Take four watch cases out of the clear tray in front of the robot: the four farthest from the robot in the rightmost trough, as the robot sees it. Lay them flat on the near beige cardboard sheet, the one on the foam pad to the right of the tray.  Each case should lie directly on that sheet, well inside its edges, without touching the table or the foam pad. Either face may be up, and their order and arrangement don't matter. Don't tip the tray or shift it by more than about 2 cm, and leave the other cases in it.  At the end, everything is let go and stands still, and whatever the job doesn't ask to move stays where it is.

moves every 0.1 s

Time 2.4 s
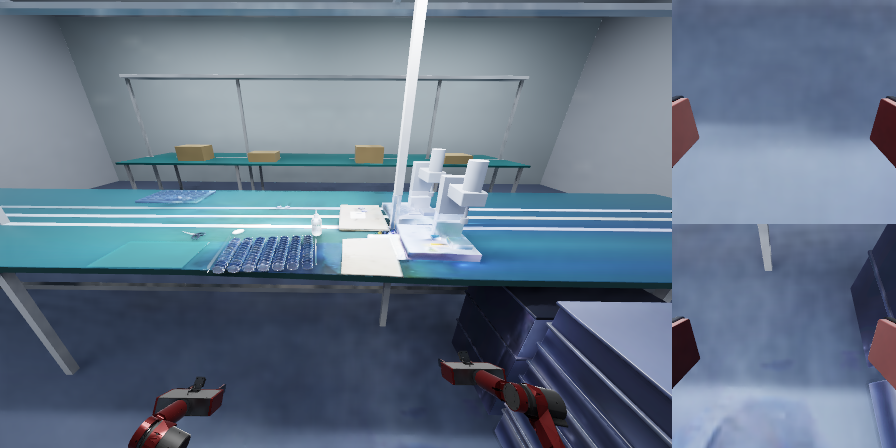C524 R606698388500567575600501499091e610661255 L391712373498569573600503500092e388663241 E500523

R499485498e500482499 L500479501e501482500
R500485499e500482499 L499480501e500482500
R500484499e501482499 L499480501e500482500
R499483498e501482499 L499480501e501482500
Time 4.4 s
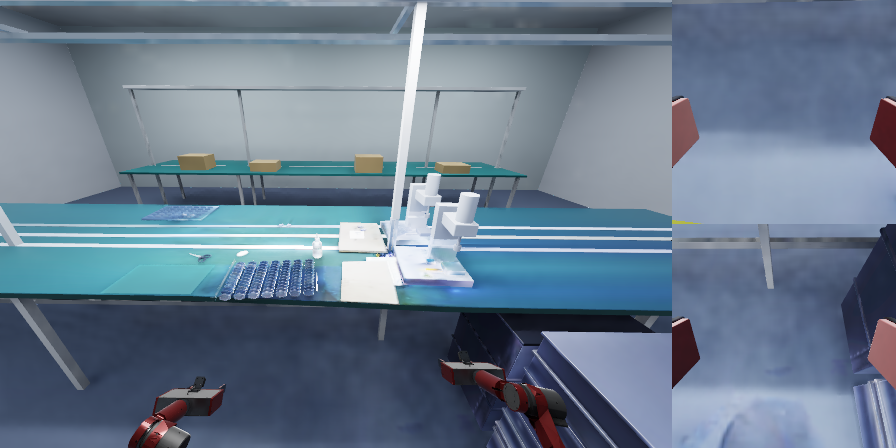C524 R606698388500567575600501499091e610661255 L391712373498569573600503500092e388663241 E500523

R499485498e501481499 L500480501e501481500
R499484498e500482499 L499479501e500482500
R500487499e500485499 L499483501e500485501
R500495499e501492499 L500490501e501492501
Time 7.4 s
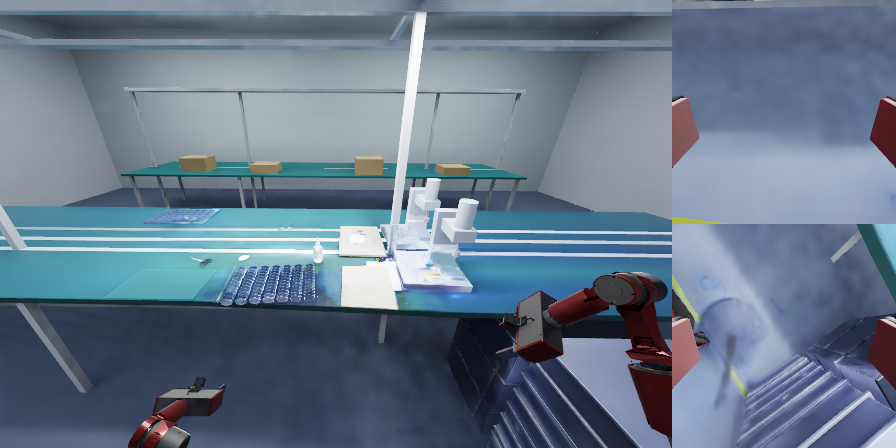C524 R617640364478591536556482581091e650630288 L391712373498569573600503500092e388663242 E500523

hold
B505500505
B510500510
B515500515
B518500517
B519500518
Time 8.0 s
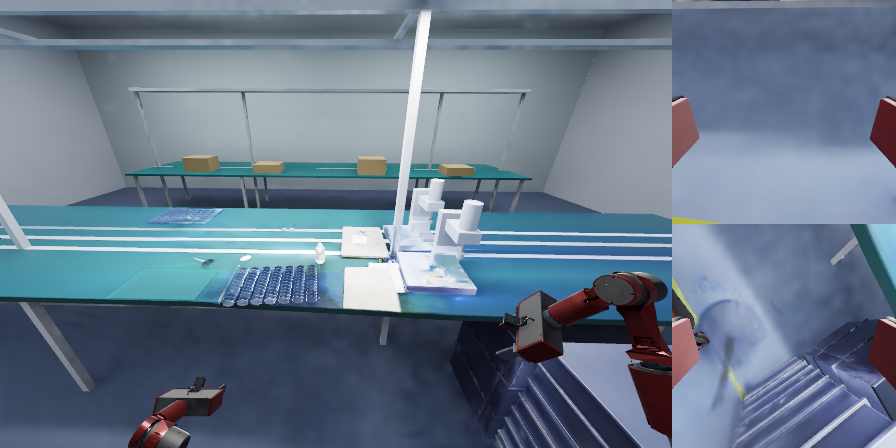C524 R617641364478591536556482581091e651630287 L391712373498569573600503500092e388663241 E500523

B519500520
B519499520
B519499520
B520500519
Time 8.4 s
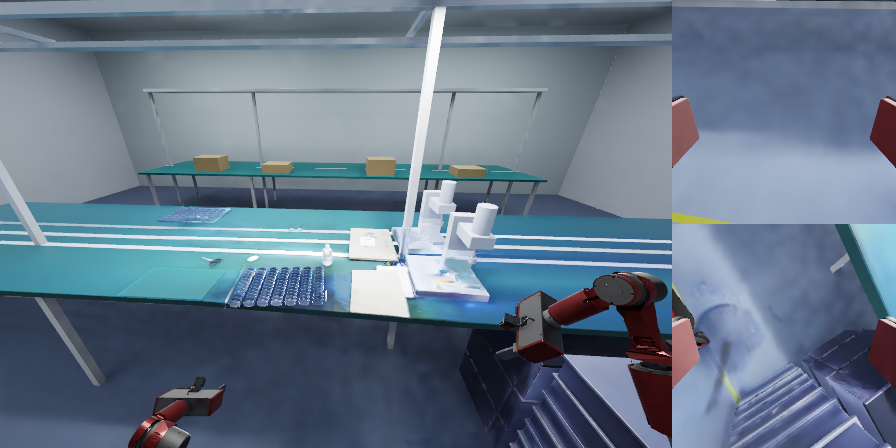C524 R617641364478591536556482581091e651630287 L391712373498569573600503500092e388663241 E500523

B520500519
B520500519
B520500519
B519500520
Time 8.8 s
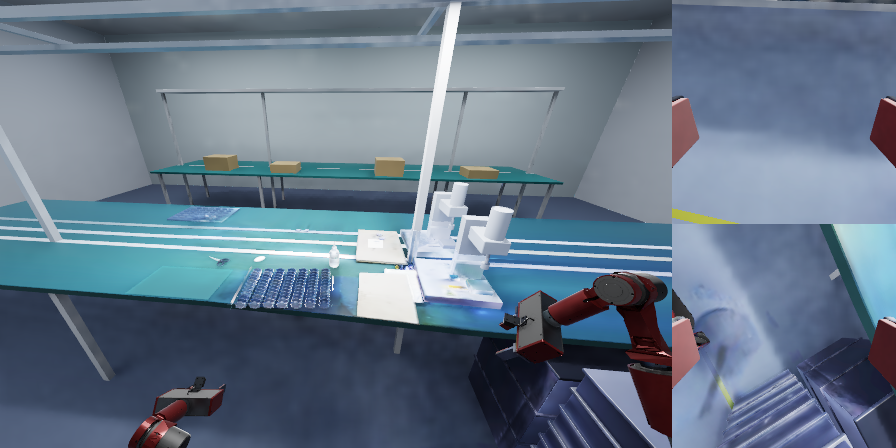C524 R617641364478591536556482581091e651630287 L391712373498569573600503500092e388663241 E500523

B519500520
B519500520
B519501520
B520501519
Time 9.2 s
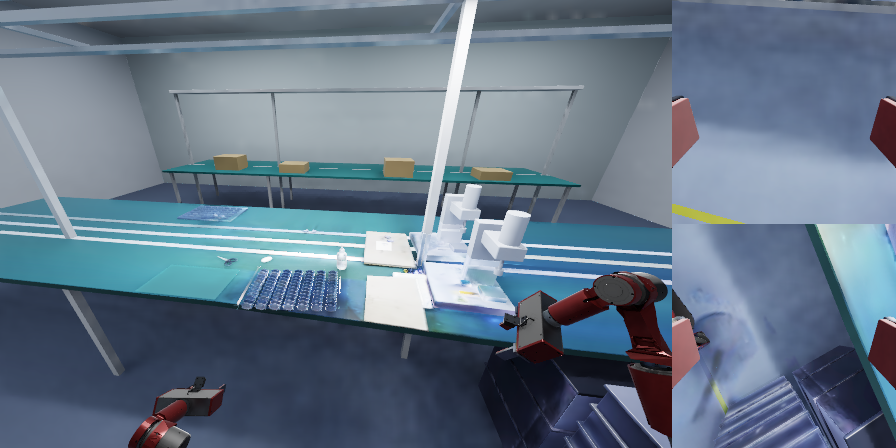C524 R617641364478591536556482581091e651630287 L391712373498569573600503500092e388663241 E500523

B520501519
B520500519
B520500519
B519500520
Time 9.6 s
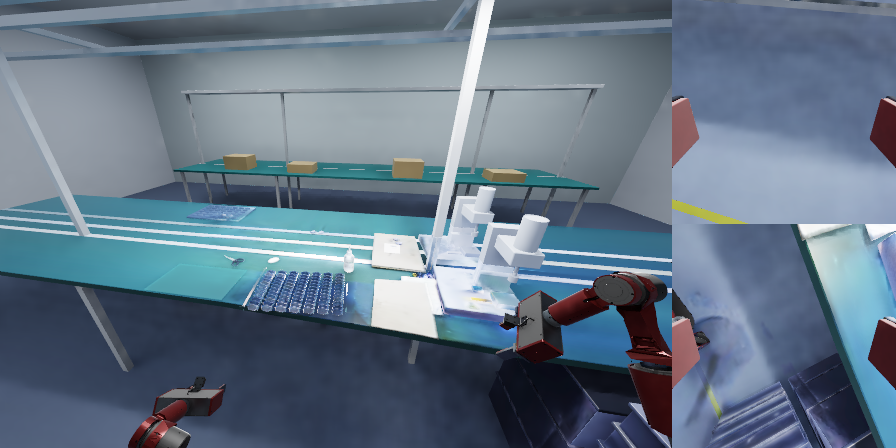C524 R617641364478591536556482581091e651630287 L391712373498569573600503500092e388663241 E500523

B519500520
B519501520
B519501520
B520501520
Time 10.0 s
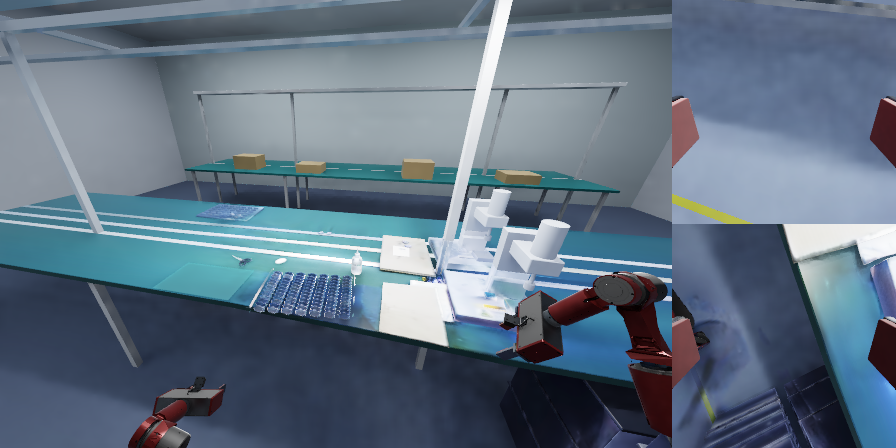C524 R617641364478591536556482581091e651630287 L391712373498569573600503500092e388663241 E500523

B520500520
B520500519
B520500519
B519500519
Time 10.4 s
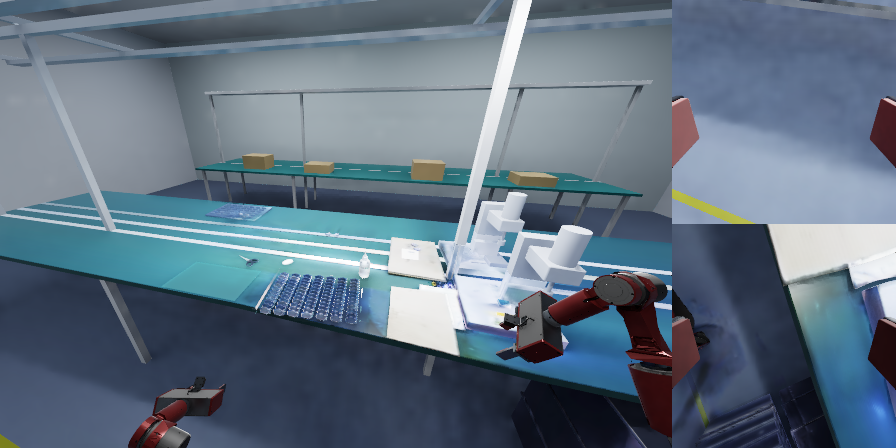C524 R617641364478591536556482581091e651630287 L391712373498569573600503500092e388663241 E500523

B519500519
B519500520
B520501520
B520501520
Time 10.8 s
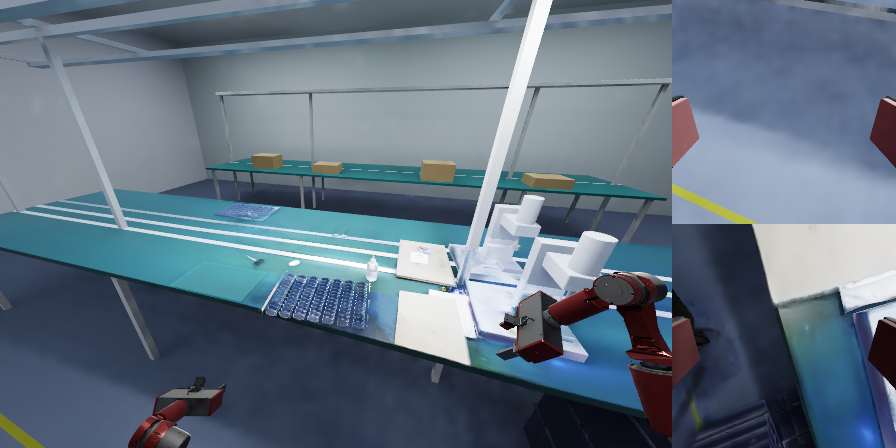C524 R617641364478591536556482581091e651630287 L391712373498569573600503500092e388663241 E500523

B520501519
B520500519
B519500519
B519500519
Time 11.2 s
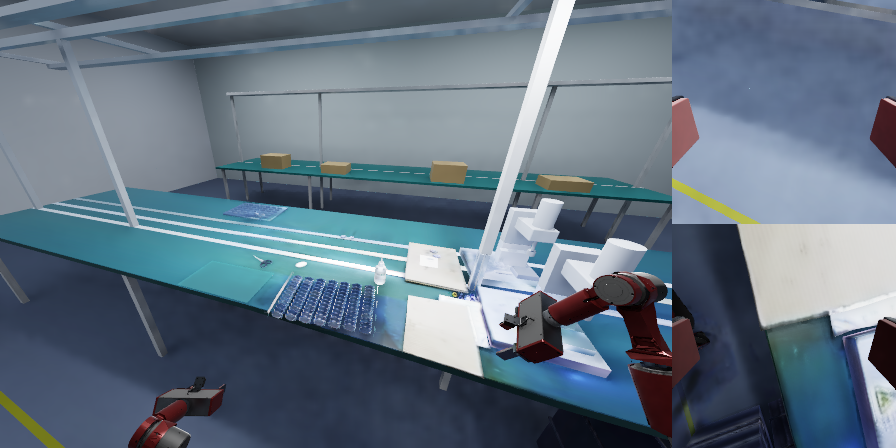C524 R617641364478591536556482581091e651630287 L391712373498569573600503500092e388663241 E500523

B519500520
B520500520
B520500520
B520500519
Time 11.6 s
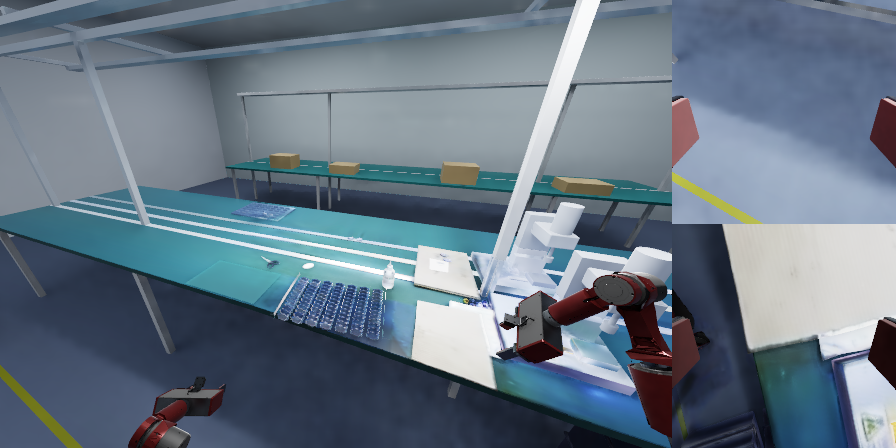C524 R617641364478591536556482581091e651630287 L391712373498569573600503500092e388663241 E500523

B520500519
B519500519
B519500519
B519500520
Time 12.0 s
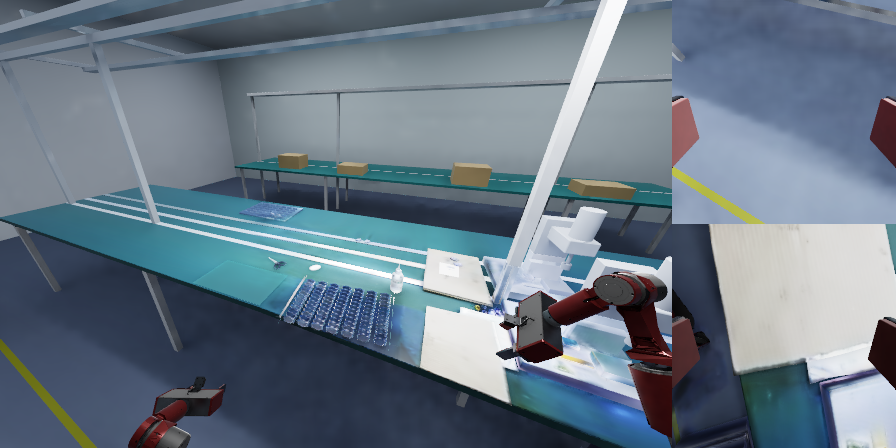C524 R617641364478591535556482581091e651630287 L391712373498569573600503500092e388663241 E500523

B520500520
B520500520
B520501520
B520501520
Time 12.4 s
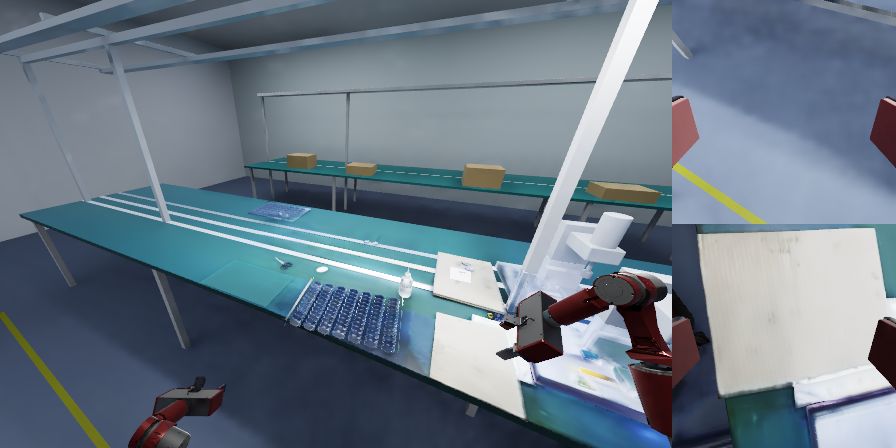C524 R617641364478591535556482581091e651630287 L391712373498569573600503500092e388663241 E500523

B519500519
B519500519
B519500519
B520500519
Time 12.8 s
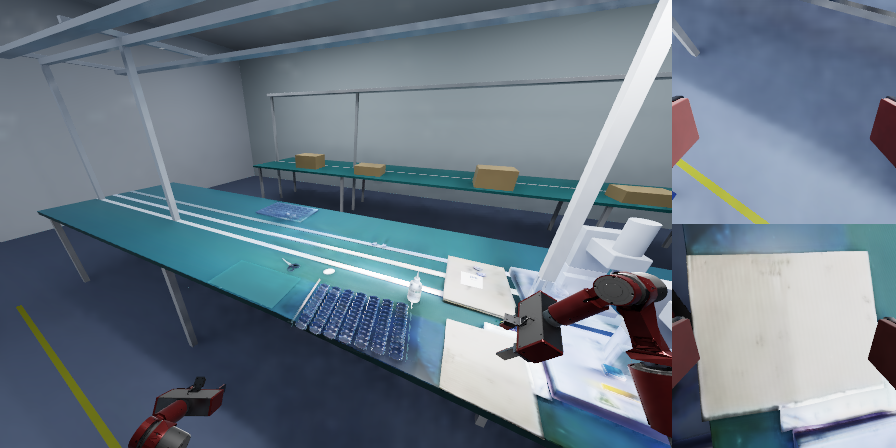C524 R617641364478591535556482581091e651630287 L391712373498569573600503500092e388663241 E500523

B520500520
B520500520
B520500520
B520500520
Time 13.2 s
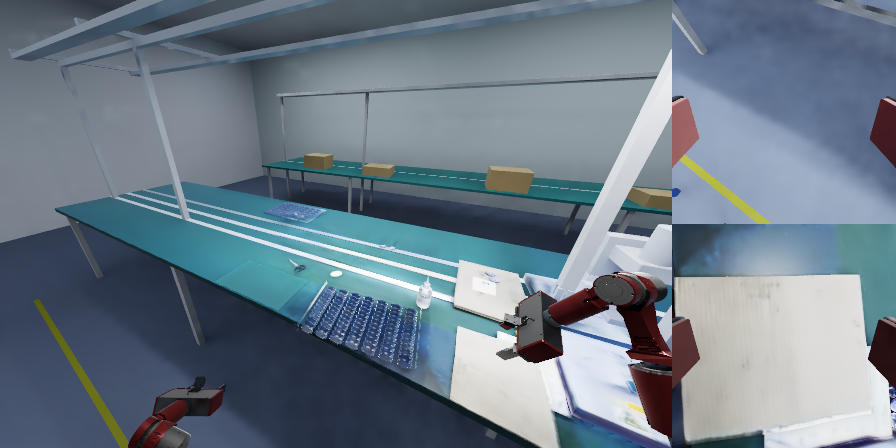C524 R617641364478591535556482581091e651630287 L391712373498569573600503500092e388663241 E500523

B519500519
B519500519
B519500519
B519500519
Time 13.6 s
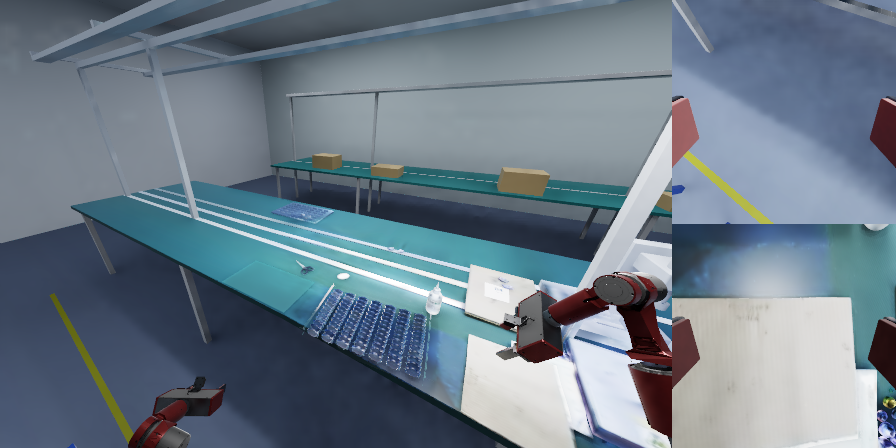C524 R617641364478591535556482581091e651630287 L391712373498569573600503500092e388663241 E500523

B520500520
B520500520
B520500520
B520500520
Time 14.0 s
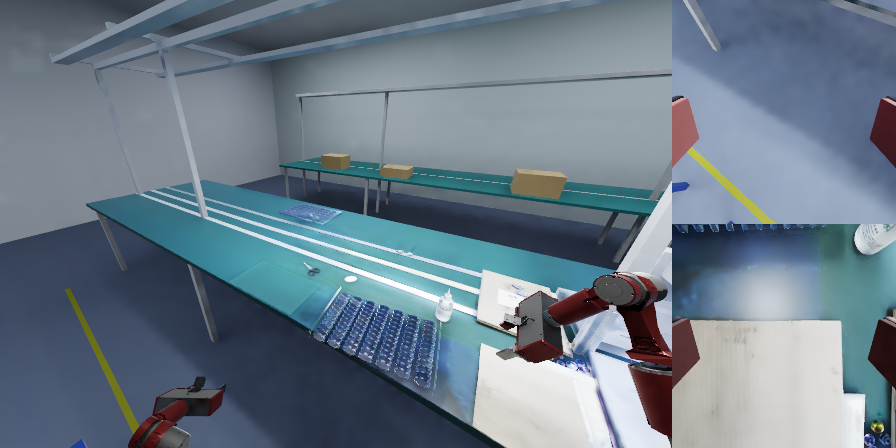C524 R617641364478591535556482581091e651630287 L391712373498569573600503500092e388663241 E500523

B520500519
B520500519
B519500519
B519500519
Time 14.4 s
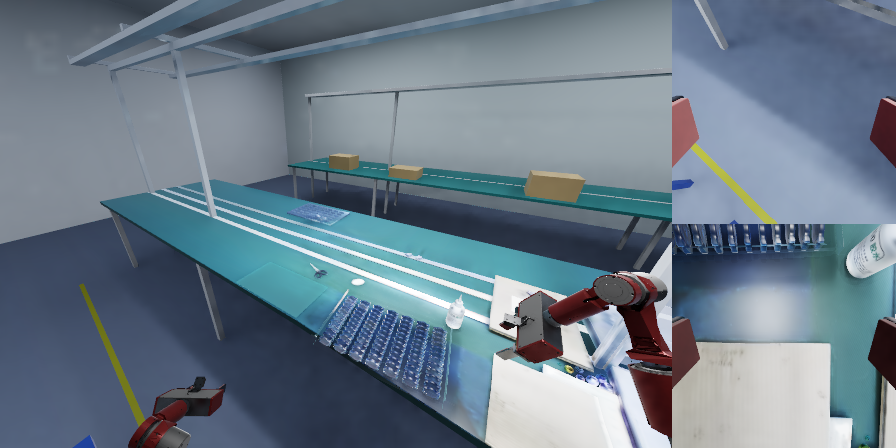C524 R617641364478591535556482581091e651630287 L391712373498569573600503500092e388663241 E500523

B519500520
B519500520
B520500520
B520500520
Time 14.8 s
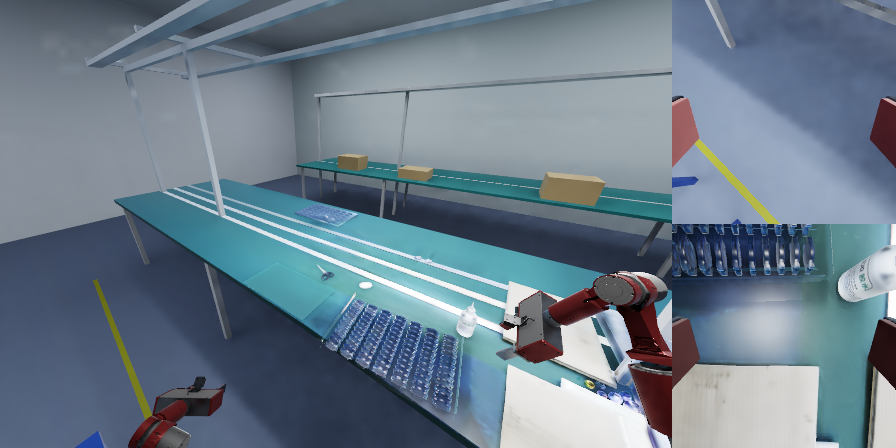C524 R617641364478591535556482581091e651630287 L391712373498569573600503500092e388663241 E500523

B520500519
B520499519
B520499519
B514499514
